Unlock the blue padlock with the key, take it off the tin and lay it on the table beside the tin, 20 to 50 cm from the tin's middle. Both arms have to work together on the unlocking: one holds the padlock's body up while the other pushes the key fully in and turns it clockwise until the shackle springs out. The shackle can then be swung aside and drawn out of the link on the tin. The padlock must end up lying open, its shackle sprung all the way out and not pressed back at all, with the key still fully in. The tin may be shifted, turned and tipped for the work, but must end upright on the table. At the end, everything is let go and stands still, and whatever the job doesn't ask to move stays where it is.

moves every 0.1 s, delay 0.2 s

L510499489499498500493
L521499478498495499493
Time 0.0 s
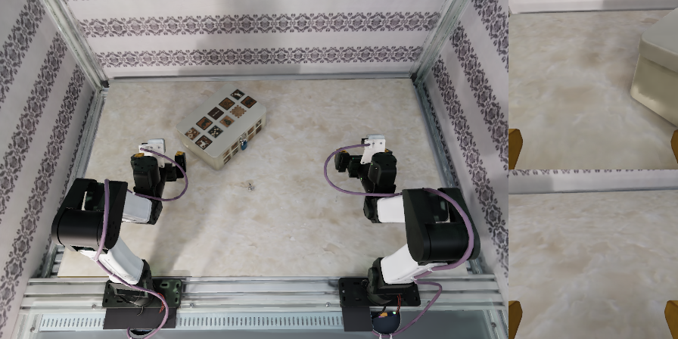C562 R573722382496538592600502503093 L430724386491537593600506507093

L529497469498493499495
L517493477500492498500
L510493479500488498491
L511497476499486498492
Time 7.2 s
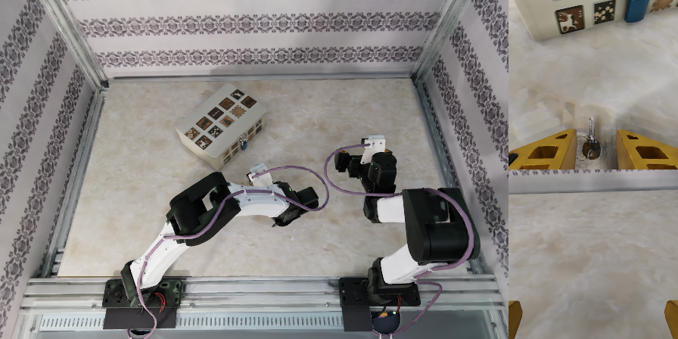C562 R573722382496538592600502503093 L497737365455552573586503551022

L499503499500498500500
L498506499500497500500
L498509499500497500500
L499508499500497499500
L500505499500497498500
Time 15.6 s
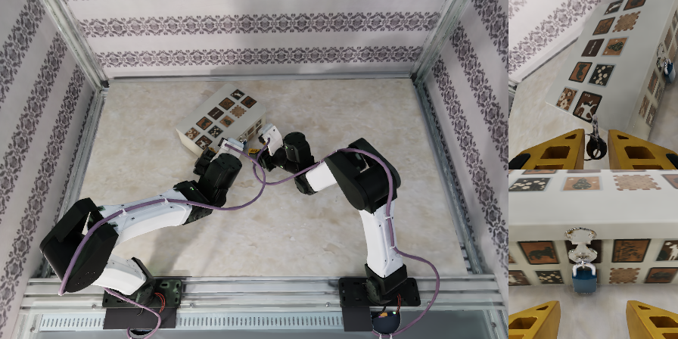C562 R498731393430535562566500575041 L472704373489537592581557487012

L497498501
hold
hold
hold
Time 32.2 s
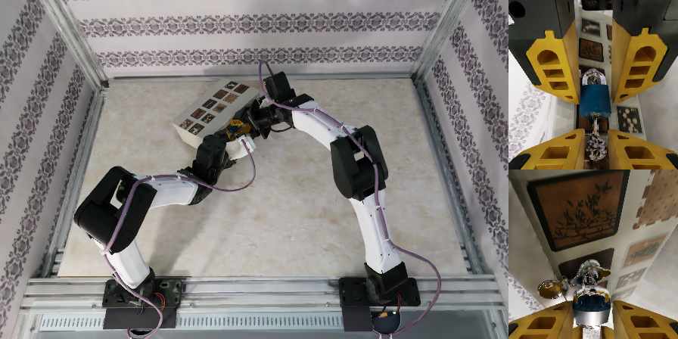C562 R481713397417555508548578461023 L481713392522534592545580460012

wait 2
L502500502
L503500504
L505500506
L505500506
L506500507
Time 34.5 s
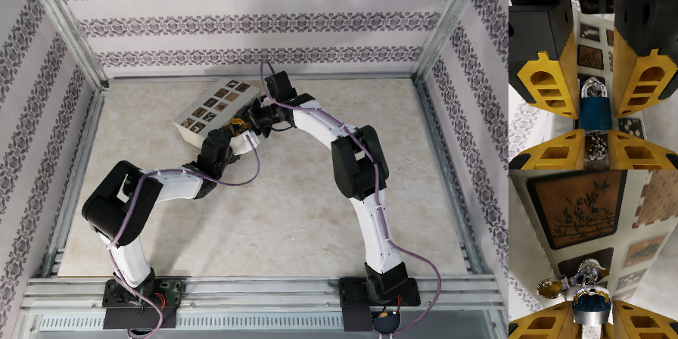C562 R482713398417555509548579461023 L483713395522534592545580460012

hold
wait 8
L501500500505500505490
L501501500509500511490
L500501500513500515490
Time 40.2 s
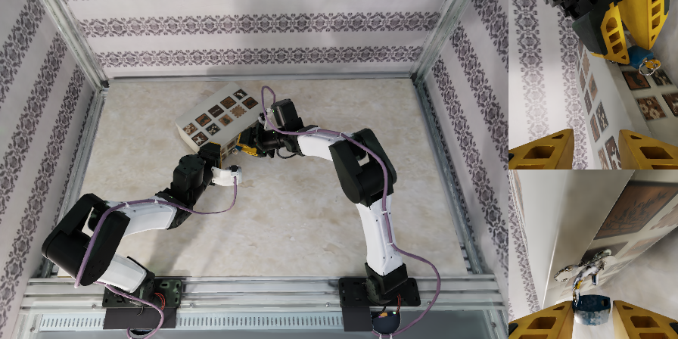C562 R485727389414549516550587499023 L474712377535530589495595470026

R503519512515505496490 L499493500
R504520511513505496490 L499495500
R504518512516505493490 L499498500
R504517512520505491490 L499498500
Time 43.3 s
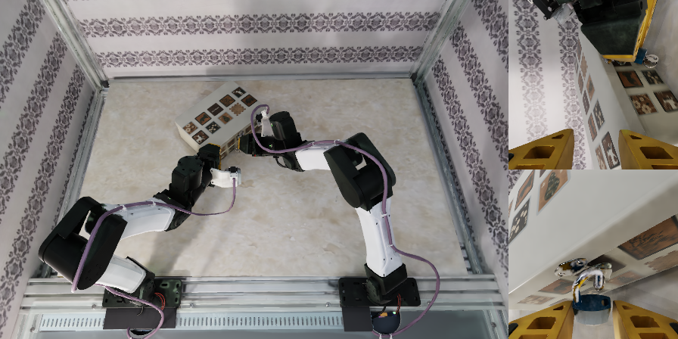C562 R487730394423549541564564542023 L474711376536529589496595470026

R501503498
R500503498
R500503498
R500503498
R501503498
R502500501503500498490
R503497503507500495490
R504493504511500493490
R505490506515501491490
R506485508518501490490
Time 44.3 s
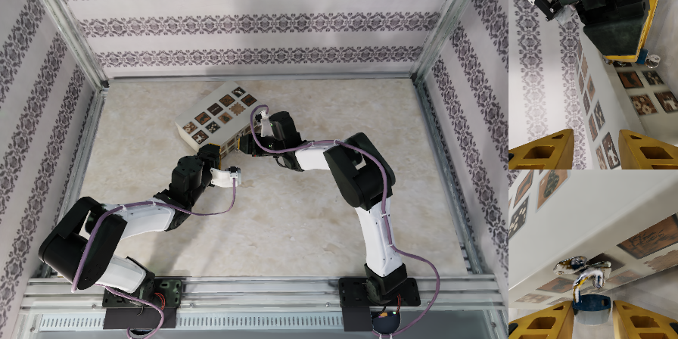C562 R487731394424550541564563544023 L474711376536529589496596471026

R506480507521500490490
R505480505517500493490
R504479504513501496490
R503478503510502498490
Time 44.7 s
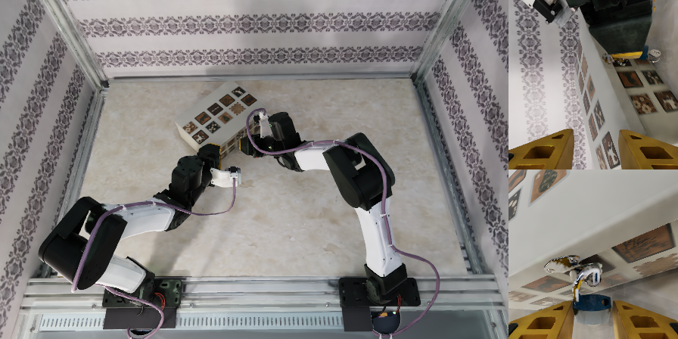C562 R488732396427552545569551552023 L474711376536529589496596471026

R502478502509502499490
R502477501508502500490
R501477501507502501490
R500477502506502502490
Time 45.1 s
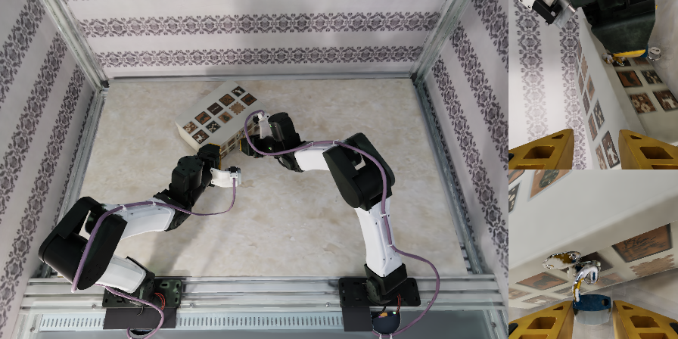C562 R489733396429553547570546554023 L474711376536529589496596471026

R499478503506501502490
R497482503505500502490
R497490501503499502490
R497497500
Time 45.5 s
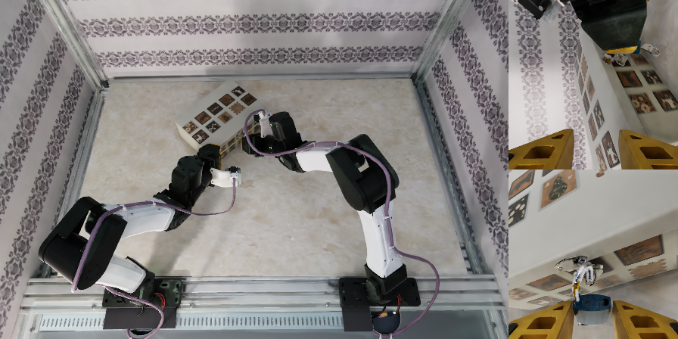C562 R490729396430552550572544554023 L474711376536529589496596471026

hold
hold
hold
R499502499
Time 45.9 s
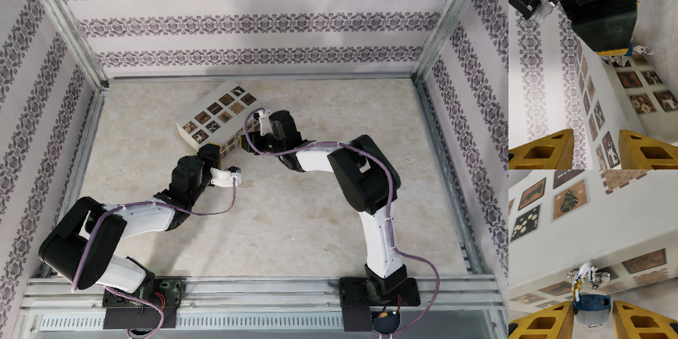C562 R489727397430549551571543556023 L474711376536529589496596471026

R500503499
R500503499
R500503499
R500503499
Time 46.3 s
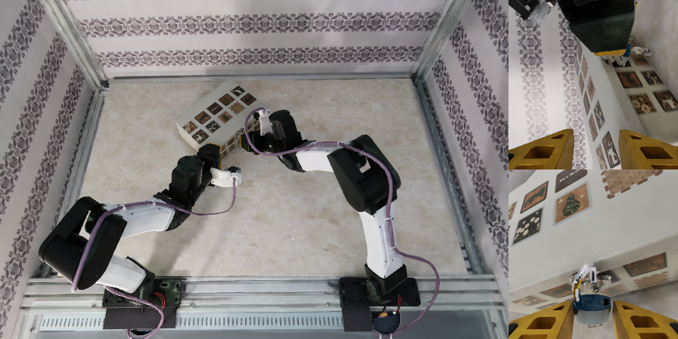C562 R489726397430549552571543556023 L474711376536529589496596471026

R500503499
R500503499
R509498488496502499490
R518494477493503498490
R519490477493503498490
R517483480490507497490
R516486482485510495490
R520497475478513491490
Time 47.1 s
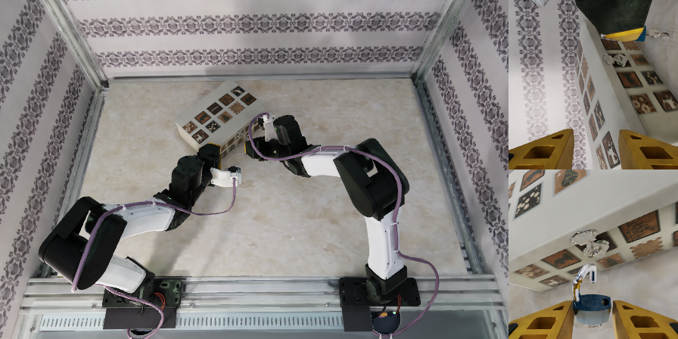C562 R493726391431552550572544554023 L474711376536529589496596471026

R524505471474515489490
R526509470472516488490
R527508471472517488490
R526504473473517488490
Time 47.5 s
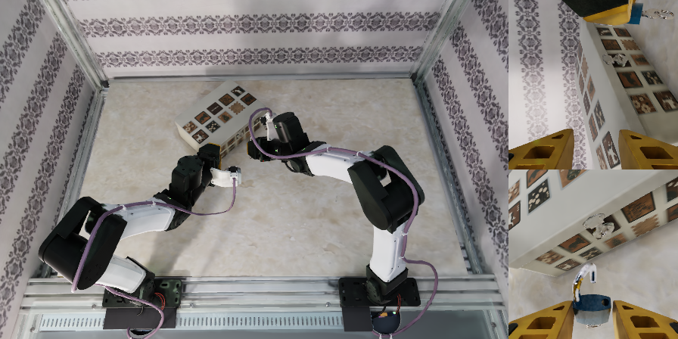C562 R496722384437563546578548541023 L474711376536529589496596471026

R525501473474517488490
R524500472475517488490
R525501470475517487490
R526503469474517487490
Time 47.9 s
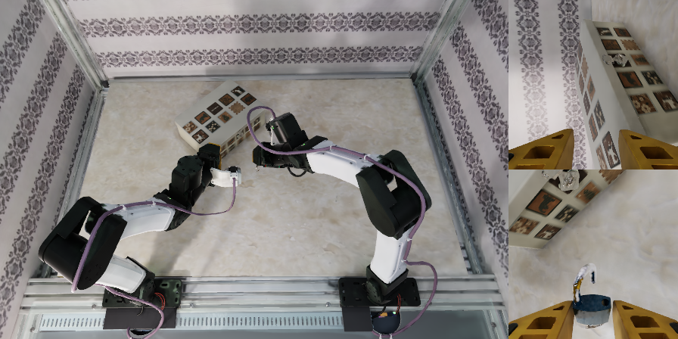C562 R501724376449578536586547520023 L474711376536529589496596471026

R526504469474517486490
R526505470474517486490
R525507470473517485490
R525512470472517485490
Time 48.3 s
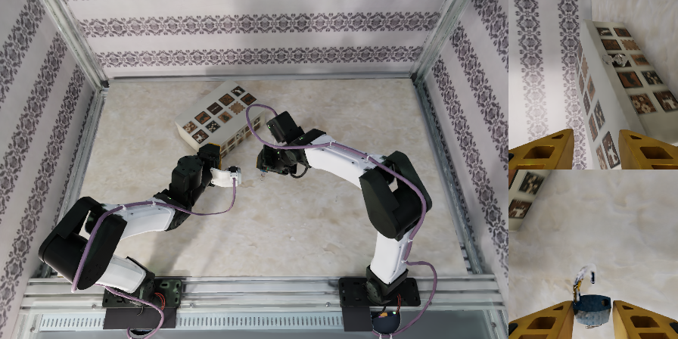C562 R505724369459588524591542500023 L474711376536529589496596471026

R525518470471517484490
R525524469469516483490
R525525469468516483490
R524522472468516483490
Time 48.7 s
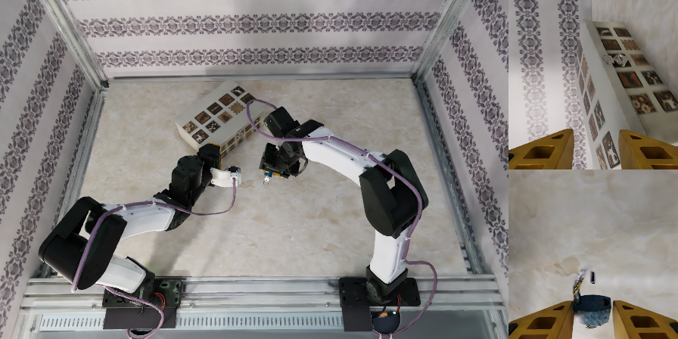C562 R508724364468594511592534481023 L474711376536529589496596471026

R523520473468516484490
R521522476468515485490
R522525479469515485490
R521520481474512487490
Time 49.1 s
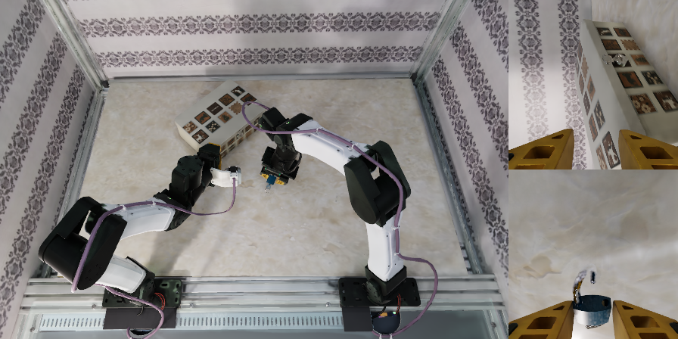C562 R509729361477597495592520465023 L474711376536529589496596471026

R519515484480509489490
R517510487484506492490
R515506489487505493490
R515508491487505493490
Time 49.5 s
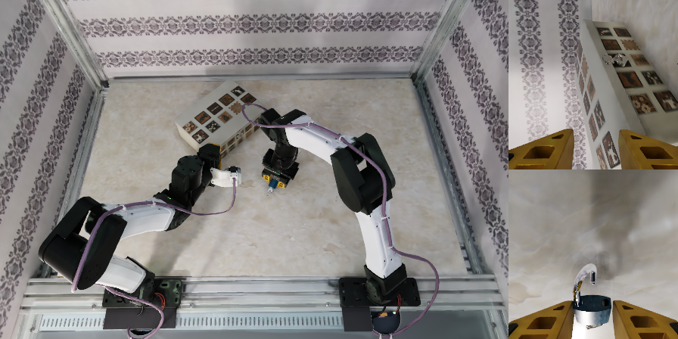C562 R510735362482597483590509456023 L474711376536529589496596471026

R515509491487504493490
R514510491487504493490
R515510491487503493490
R515509490487503493490
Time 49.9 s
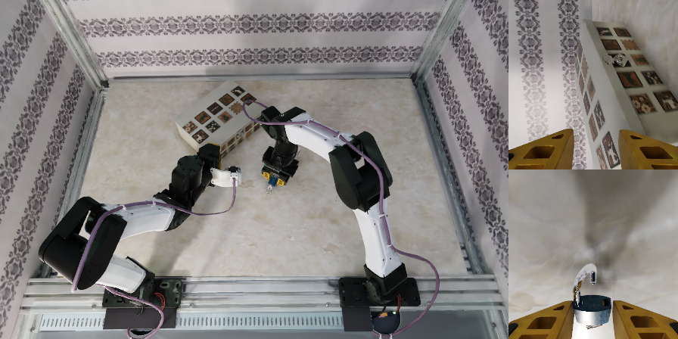C562 R510736364481597483589509455023 L474711376536529589496596471026

R515509490487503493490
R515508488487502493490
R515507486487502493490
R516507484488502493490
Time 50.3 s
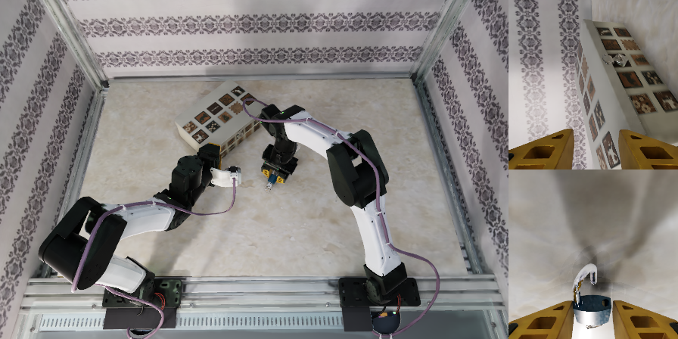C562 R510737367481597483588509454023 L474711376536529589496596471026

R516507482488502493490
R516506482488502493490
R516507482488502493490
R516506482488502493490
R516506483488502493490
R514505483489501493490
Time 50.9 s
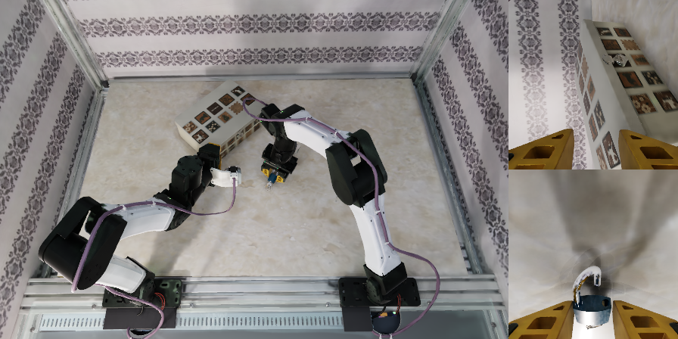C562 R510737367481597482588508453023 L474711376536529589496596471026

R512504483490501494490
R509501485493500495490
R507500489495500496490
R504500493497500497490
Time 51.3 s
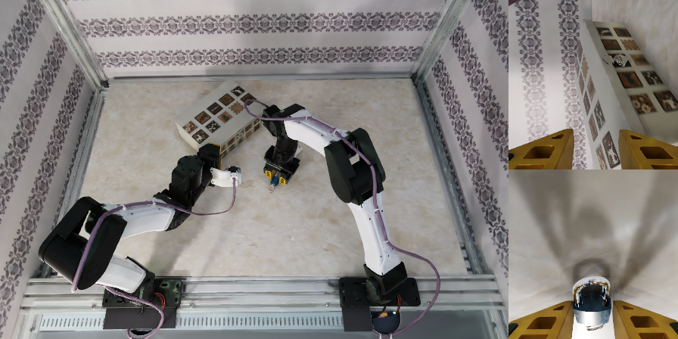C562 R513739365484596475587502452023 L474711376536529589496596471026

R503499497
hold
R500499502
R499499503
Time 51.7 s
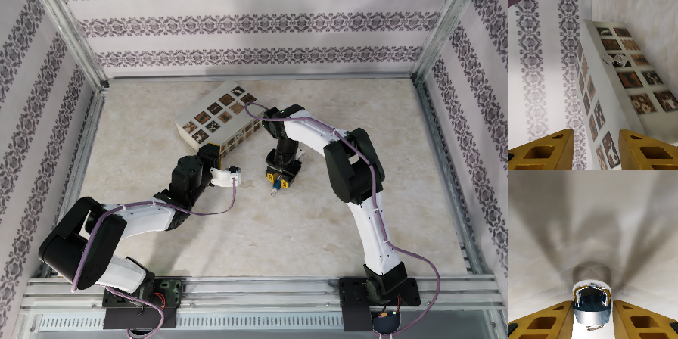C562 R514739363486595472587498452023 L474711376536529589496596471026

R499499503
R499499503
R499499503
R499499503
R499499503
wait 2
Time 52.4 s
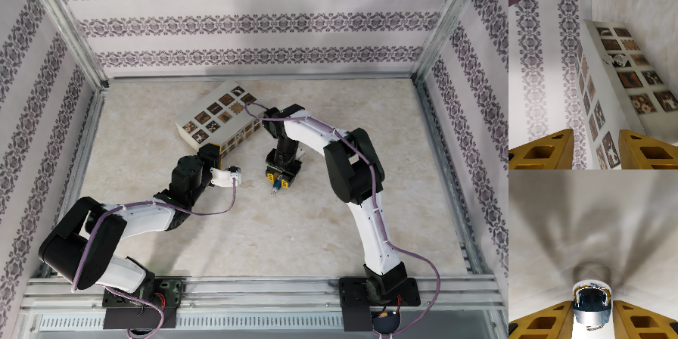C562 R514738363486595472587498452023 L474711376536529589496596471026

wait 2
R500501500501500500514
R500501500501500500514
R500501500500500500512
hold
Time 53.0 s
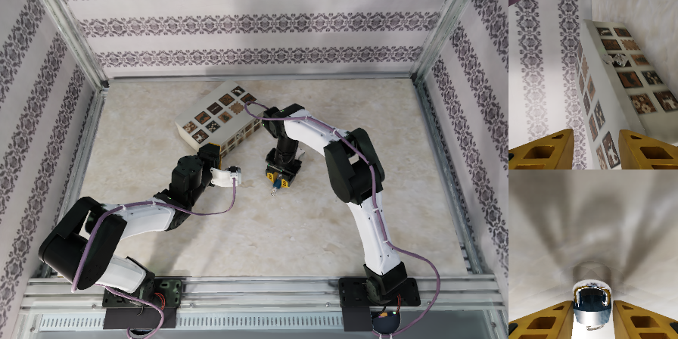C562 R514738363487595472588498452029 L474711376536529589496596471026

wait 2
R500493500
R500486500
R500473500
R500460499
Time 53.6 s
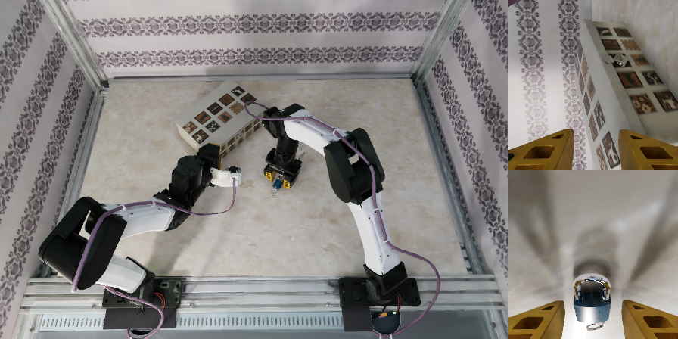C562 R514738363487595472588498452035 L474711376536529589496596471026

R502451497
R503446495
R505458492
R506470491
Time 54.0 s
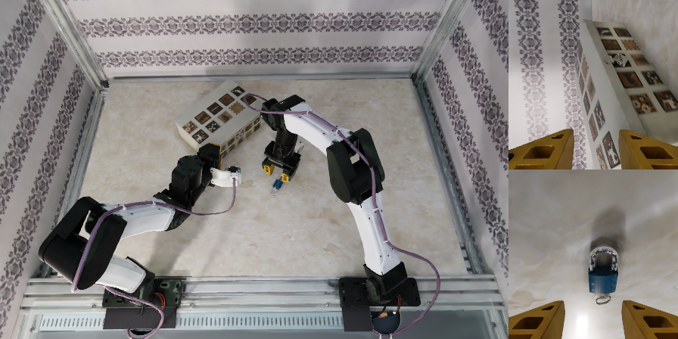C562 R513730365486595474588500452035 L474711376536529589496596471026

R507480490
R505482493
R503482495
R502483496
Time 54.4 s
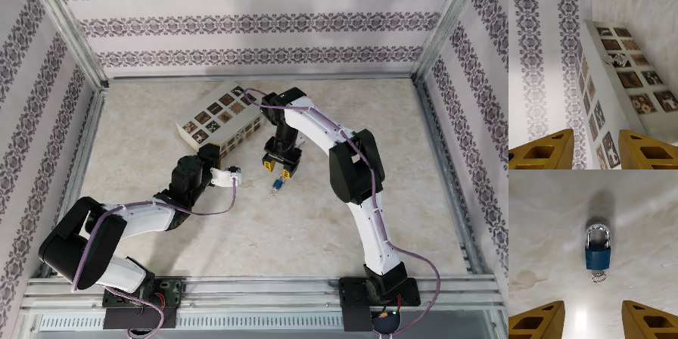C562 R513726364487595471587497452035 L474711376536529589496596471026

R501483498
R501485499503500502500
R500491500
R500498500
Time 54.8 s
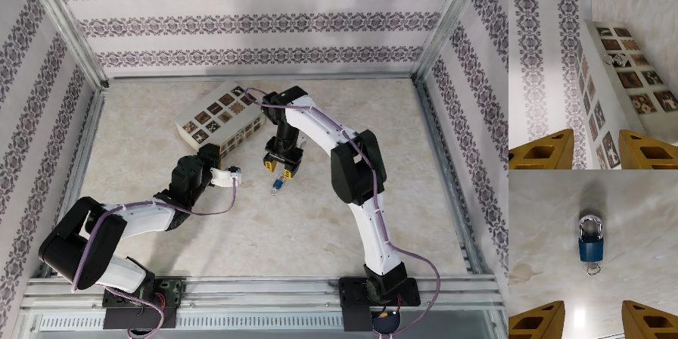C562 R514723363487595471587497452035 L474711376536529589496596471026

R500504499
R500507499
R500506499
R501506499
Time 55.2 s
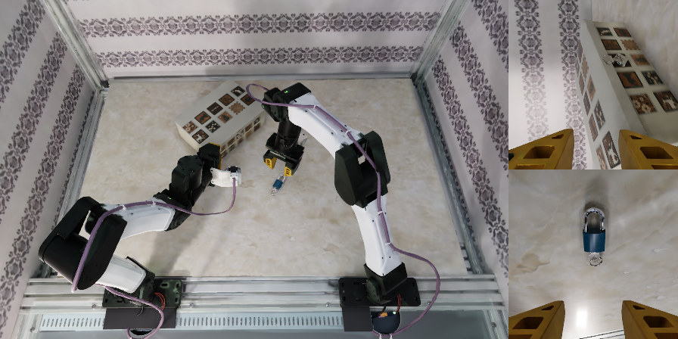C562 R514720364486595474588500452035 L474711376536529589496596471026

R501506500
R500506500
R499505500
R500505500
R500504501
R499504502
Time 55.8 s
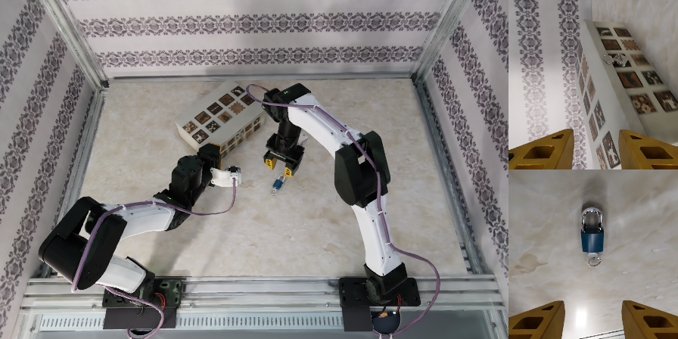C562 R514720363486595473587499452035 L474711376536529589496596471026

R498503502
R498503502
R499503502
R499502502
R499502502
R499502501
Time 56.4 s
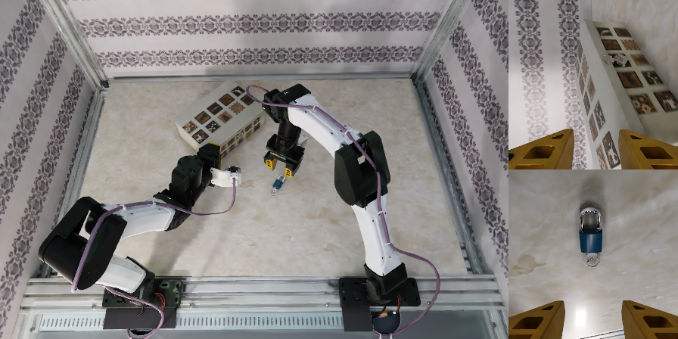C562 R514720363486595473587499452035 L474711376536529589496596471026

R499502501
hold
hold
hold
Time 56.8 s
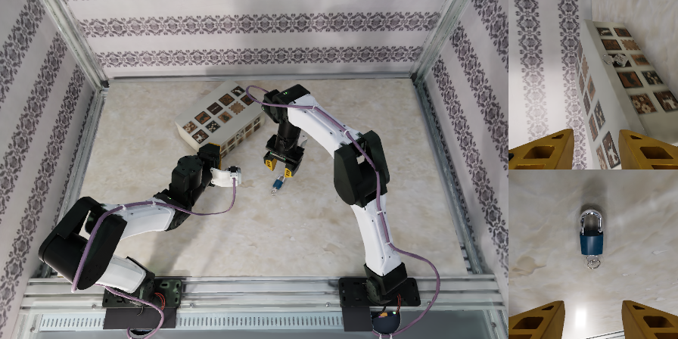C562 R514721363486595473587499452035 L474711376536529589496596471026

hold
hold
hold
hold
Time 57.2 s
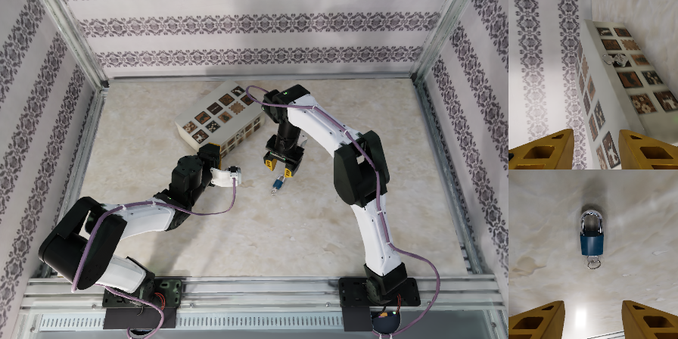C562 R514721363486595473587499452035 L474711376536529589496596471026

hold
hold
hold
hold
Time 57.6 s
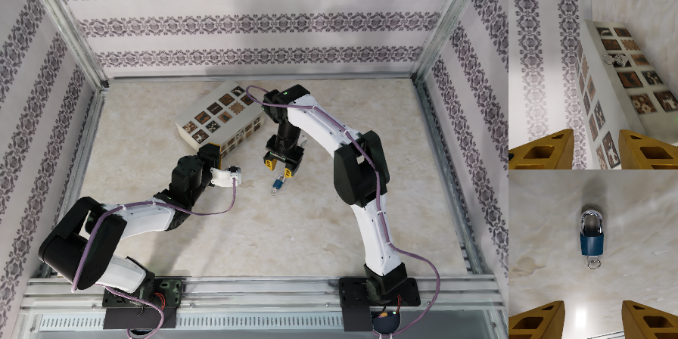C562 R514721363486595473587499452035 L474711376536529589496596471026

hold
hold
hold
hold
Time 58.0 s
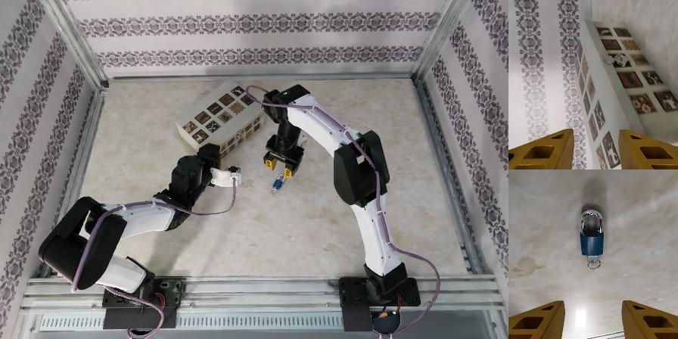C562 R514721363486595473587499452035 L474711376536529589496596471026

done
